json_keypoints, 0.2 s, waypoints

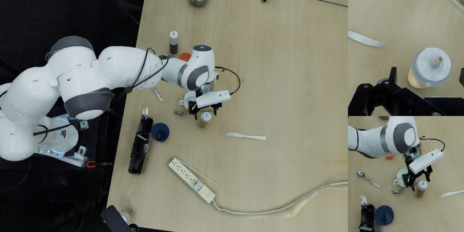R 655 98 120, 13 -55 -82, -97 -26 1, 87. Camera 513 -163 1166, 0 24 -97, 100 1 0
{"arm": {"points": [638.5, 164.8, 218.8, 706.4, 112.2, 119.4, 602.8, 84.8, 120.8]}}

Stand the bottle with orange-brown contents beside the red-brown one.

{"arm": {"points": [640.7, 161.0, 211.9, 709.6, 108.6, 112.9, 605.6, 80.8, 113.8]}}
